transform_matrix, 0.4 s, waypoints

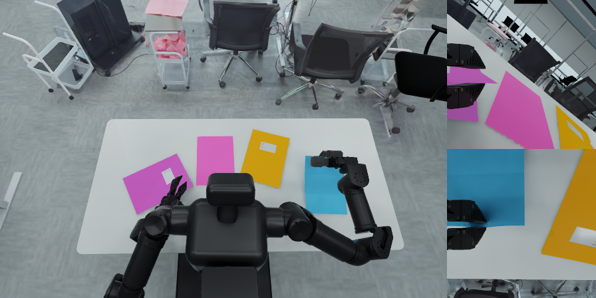R 403 -506 122, 49 -1 -87, 87 -1 49, 9. L 287 227 68, 94 -25 -24, -35 -61 -71, 24. Camera -187 22 1353, 45 -1 -89, 1 -100 1
right matrix: 0.014 0.874 0.486 0.403 1.000 -0.009 -0.013 -0.506 -0.007 0.486 -0.874 0.122; gripper: 0.009
left matrix: -0.034 -0.351 0.936 0.287 -0.752 -0.608 -0.255 0.227 0.659 -0.712 -0.243 0.068; gripper: 0.024

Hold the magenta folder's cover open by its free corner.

right matrix: 0.022 0.879 0.476 0.403 1.000 -0.016 -0.017 -0.505 -0.008 0.476 -0.880 0.142; gripper: 0.000
left matrix: 0.021 -0.336 0.942 0.289 -0.749 -0.629 -0.207 0.230 0.662 -0.701 -0.265 0.075; gripper: 0.013
